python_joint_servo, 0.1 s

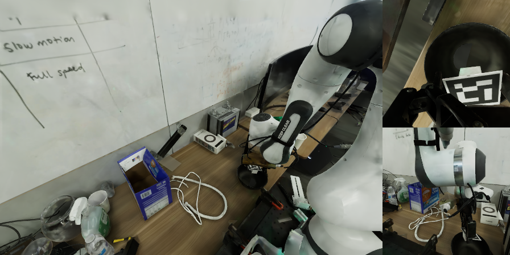R joints -42 17 6 -154 -48 168 72, 316 -191 142, -9 -9 -99, 87 49 -12, 71. Camera 109 394 836, 63 -49 -60, -63 -77 -3
arm.servo_j([-0.725, 0.300, 0.100, -2.691, -0.834, 2.935, 1.252])
arm.gripper.move(0.071)

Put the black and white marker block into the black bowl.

arm.servo_j([-0.687, 0.382, 0.043, -2.643, -0.939, 2.966, 1.343])
arm.gripper.move(0.031)
